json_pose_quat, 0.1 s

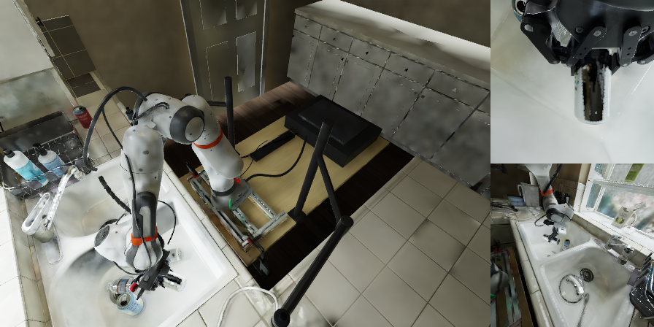R 403 177 -102, -20 33 -92, -86 -52 0, 55. Camera 321 574 918, -41 -50 -77, -77 63 0
{"arm": {"position": [0.403, 0.177, -0.102], "rotation": [0.097, -0.854, 0.482, 0.172], "gripper": 0.055}}

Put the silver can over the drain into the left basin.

{"arm": {"position": [0.403, 0.212, -0.183], "rotation": [0.100, -0.902, 0.376, 0.186]}}
